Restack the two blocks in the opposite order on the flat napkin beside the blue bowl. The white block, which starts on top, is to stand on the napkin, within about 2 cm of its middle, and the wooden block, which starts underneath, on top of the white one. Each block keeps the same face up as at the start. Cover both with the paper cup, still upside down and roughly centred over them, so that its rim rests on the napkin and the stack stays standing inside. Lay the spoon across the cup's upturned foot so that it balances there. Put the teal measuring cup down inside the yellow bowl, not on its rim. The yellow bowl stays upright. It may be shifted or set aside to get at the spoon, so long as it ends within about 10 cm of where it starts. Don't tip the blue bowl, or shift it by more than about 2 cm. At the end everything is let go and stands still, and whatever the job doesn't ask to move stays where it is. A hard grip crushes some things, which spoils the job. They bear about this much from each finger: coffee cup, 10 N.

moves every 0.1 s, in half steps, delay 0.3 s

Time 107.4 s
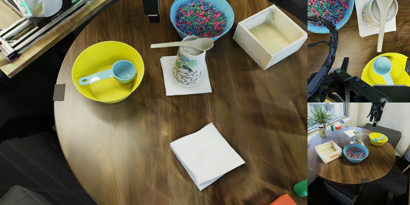C563 R504604356509600499491500400088e411534440

hold
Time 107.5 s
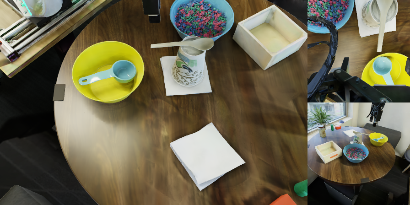C563 R504604356509600499491500400088e411534440

done
